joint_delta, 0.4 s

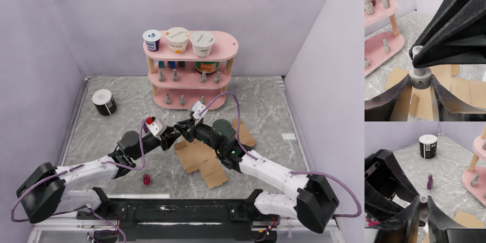R joints 45 66 40 24 -11 0, 252 1 270, 55 84 -2, 84 -55 0, 13. L joints -48 70 28 43 8 0, 251 6 223, 57 -82 3, -82 -57 1, 27. Camera -187 -25 966, 54 1 -84, 1 -100 0

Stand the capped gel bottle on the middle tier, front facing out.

R421531524502290490487 L587534521516718492473
